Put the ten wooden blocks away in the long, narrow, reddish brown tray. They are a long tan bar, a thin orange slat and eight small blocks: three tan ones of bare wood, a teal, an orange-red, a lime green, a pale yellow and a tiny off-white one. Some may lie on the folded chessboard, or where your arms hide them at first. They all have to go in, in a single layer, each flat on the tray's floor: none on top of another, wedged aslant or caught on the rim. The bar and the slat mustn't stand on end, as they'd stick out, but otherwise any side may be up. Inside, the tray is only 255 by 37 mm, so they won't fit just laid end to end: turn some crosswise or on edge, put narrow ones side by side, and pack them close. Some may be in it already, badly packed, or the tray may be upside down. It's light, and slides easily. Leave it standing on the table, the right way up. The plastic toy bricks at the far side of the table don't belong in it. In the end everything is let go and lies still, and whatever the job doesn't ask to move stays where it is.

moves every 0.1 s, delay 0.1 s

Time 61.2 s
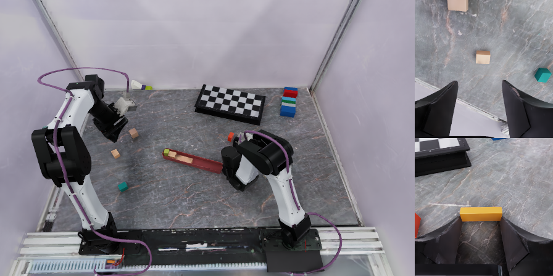C555 R551720394551510585585505448055 L409694391519596520565503424059

R497498503
R497498503
R497498503
R497498503
R497498503
R497498503
R498498503
R498499502
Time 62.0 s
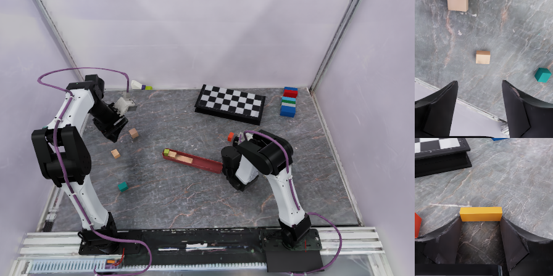C555 R551720395551510585585506448055 L409694391519596520565503424059

hold
hold
hold
R500500500500500500517
R500500500500500500517
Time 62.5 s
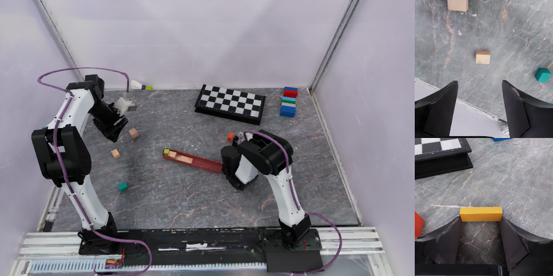C555 R550720395551510585585507448056 L409694391519596520565503424059

R500500500500500500515
hold
hold
hold
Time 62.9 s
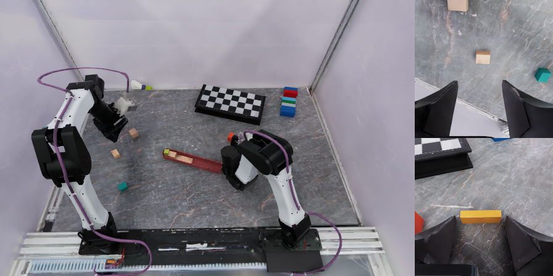C555 R550720395551510585585507448071 L409694391519596520565503424059

hold
R498493502502500502500
R497485503504500503500
R496474505507500505500
R494464507509500507500
R494461508510500508500
R495464506509499507500
R496473505504496507500
R497478503499493507500
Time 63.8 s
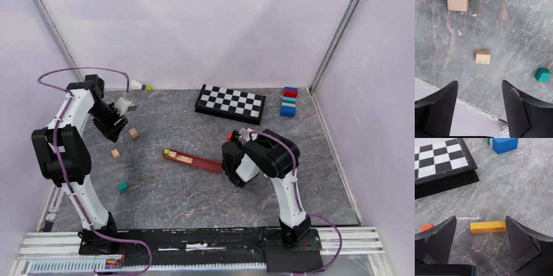C555 R549711397550506586585516449071 L409694391519596520565503424059

R497483503493487508493
R499490501488482509493
R500503497482478507490
R499514494478476505495
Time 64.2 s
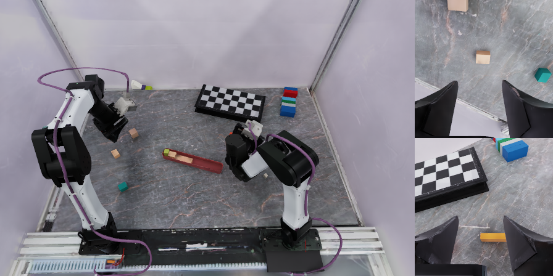C555 R549703400540513591588522458063 L409694391519596520565503424059

R495519492476474504492
R493519491475473504495
R492518489475473503492
R492515489475473503495
